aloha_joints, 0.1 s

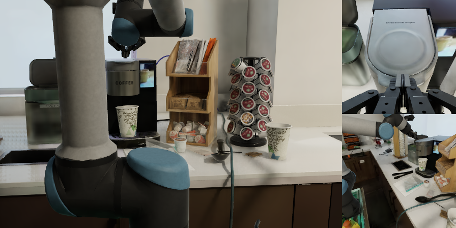R joints -193 -93 107 -152 -76 -13, 631 55 356, 76 8 -65, 10 -99 0, 1. Camera -649 60 383, 97 -13 -19, -13 -99 0
[-3.368, -1.626, 1.871, -2.654, -1.322, -0.219, 0.02]

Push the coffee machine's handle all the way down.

[-3.425, -1.804, 1.945, -2.548, -1.276, -0.255, 0.50]
